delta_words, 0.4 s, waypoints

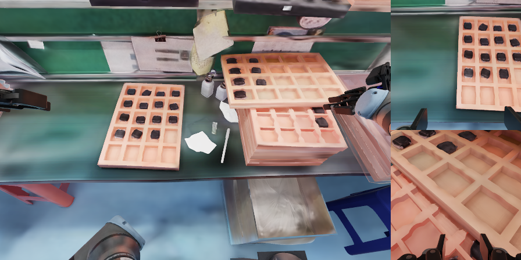R 504 524 464, -49 73 47, 69 0 72, 45. L -379 347 284, -1 87 49, 100 0 3, 88. Camera 774, 1 84 55, 100 -2 0

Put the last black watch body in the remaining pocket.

R right 34 up 4 near 46 tipaway 2 ccw 2 tipleft 2 open 1
